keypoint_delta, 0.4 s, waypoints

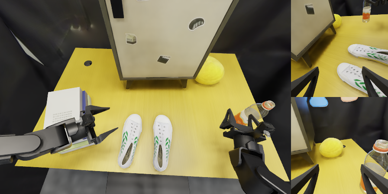R 356 450 183, 27 7 96, 96 4 -27, 76. L -124 450 165, 79 36 49, 44 22 -87, 77. Base. Camera 651, 1 87 50, 100 -1 0

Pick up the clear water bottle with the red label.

R575577468523509503525503480 L557529558524407472539452474 B500500499
